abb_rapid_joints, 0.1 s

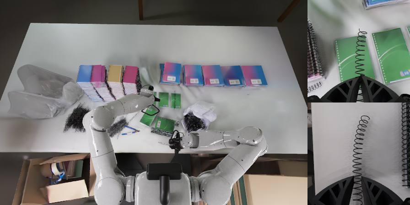R joints 7 -39 -58 -124 61 21 0, 243 -99 14, 5 42 -90, 99 -13 -1, 10. L joints 163 73 -137 -82 -150 21 32, 559 49 133, 43 -11 -90, -26 -97 0, 10. Camera 58 47 1235, 39 -1 -92, 0 -100 2
T_ROB_R: MoveAbsJ [7.0,-39.4,-57.5,-123.6,60.5,21.3,-0.4], vmax, fine, tool0;
T_ROB_R: g_MoveTo 10.3;
T_ROB_L: MoveAbsJ [162.5,73.3,-137.3,-82.0,-150.1,21.4,32.3], vmax, fine, tool0;
T_ROB_L: g_MoveTo 10.5;

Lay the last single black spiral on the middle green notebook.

T_ROB_R: MoveAbsJ [8.8,-38.4,-57.6,-124.9,60.8,22.4,0.3], vmax, fine, tool0;
T_ROB_R: g_MoveTo 0.0;
T_ROB_L: MoveAbsJ [172.0,82.5,-138.6,-62.8,-155.9,21.3,35.4], vmax, fine, tool0;
T_ROB_L: g_MoveTo 0.0;
